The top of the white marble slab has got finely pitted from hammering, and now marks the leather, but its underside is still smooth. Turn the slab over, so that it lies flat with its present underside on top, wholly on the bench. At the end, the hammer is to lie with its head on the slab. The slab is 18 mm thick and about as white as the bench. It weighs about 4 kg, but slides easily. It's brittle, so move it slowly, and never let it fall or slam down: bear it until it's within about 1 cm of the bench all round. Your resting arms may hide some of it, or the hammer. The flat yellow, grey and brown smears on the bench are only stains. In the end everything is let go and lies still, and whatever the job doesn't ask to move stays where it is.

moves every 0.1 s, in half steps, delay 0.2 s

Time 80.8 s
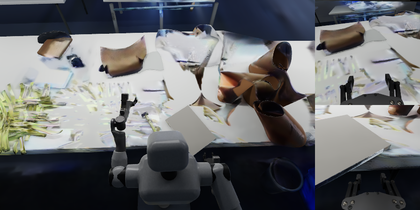C557 R590821350504534594600498496045e590744229 L448763434512528595599500487072e437786304

R489496523
R492498519
R492496519
R494496519
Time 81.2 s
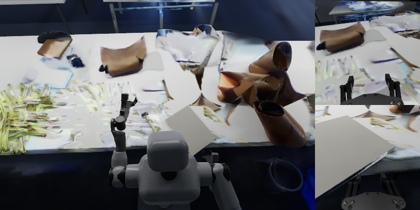C557 R587821354504535594600500495045e590746230 L448763434512528595599500487072e437786304

R492496519
R485494526
R483494528
R482494534
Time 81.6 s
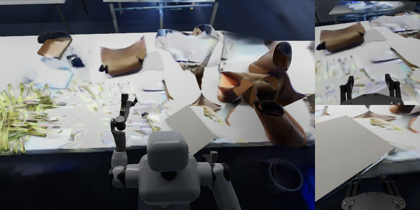C557 R587821357505535593600500495045e589749232 L448763434512528595599500487072e437786304

R480494536
R478494541
R477494543
R479494543
